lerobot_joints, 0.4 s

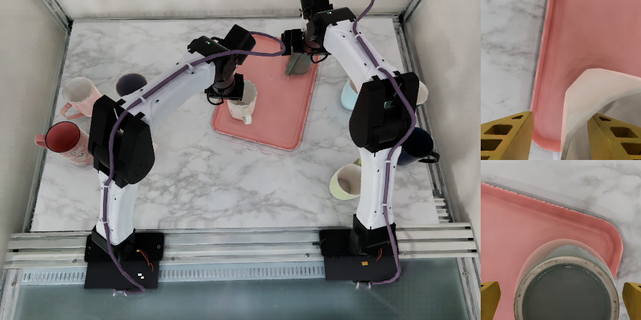R joints 15 133 118 -46 6 10, 555 -191 88, 48 0 -88, 2 -100 1, 87. L joints -36 125 109 -60 -9 -28, 402 36 93, 28 -3 -96, -12 -99 0, 37. Camera -34 7 810, 32 -1 -95, -2 -100 0
{"right_j1.pos": 14.6, "right_j2.pos": 132.7, "right_j3.pos": 117.5, "right_j4.pos": -46.2, "right_j5.pos": 6.3, "right_j6.pos": 9.8, "right_grip.pos": 94, "left_j1.pos": -35.9, "left_j2.pos": 125.1, "left_j3.pos": 109.3, "left_j4.pos": -59.9, "left_j5.pos": -8.6, "left_j6.pos": -28.4, "left_grip.pos": 40}

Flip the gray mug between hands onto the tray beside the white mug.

{"right_j1.pos": 14.0, "right_j2.pos": 133.2, "right_j3.pos": 115.5, "right_j4.pos": -43.4, "right_j5.pos": 5.4, "right_j6.pos": 9.1, "right_grip.pos": 94, "left_j1.pos": -36.0, "left_j2.pos": 125.6, "left_j3.pos": 111.0, "left_j4.pos": -61.4, "left_j5.pos": -8.5, "left_j6.pos": -27.6, "left_grip.pos": 41}
